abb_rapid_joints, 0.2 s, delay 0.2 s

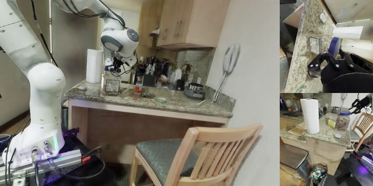R joints -6 -30 -2 -150 61 120 -18, 443 104 195, 33 72 -60, 25 55 80, 45. Camera -199 -658 336, 75 60 -28, 65 -75 15
MoveAbsJ [-6.0,-29.9,-2.2,-150.2,61.4,120.4,-18.2], vmax, fine, tool0;
g_MoveTo 45.3;

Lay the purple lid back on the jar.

MoveAbsJ [-6.9,-29.4,-0.8,-149.2,58.6,120.9,-16.1], vmax, fine, tool0;
g_MoveTo 44.8;
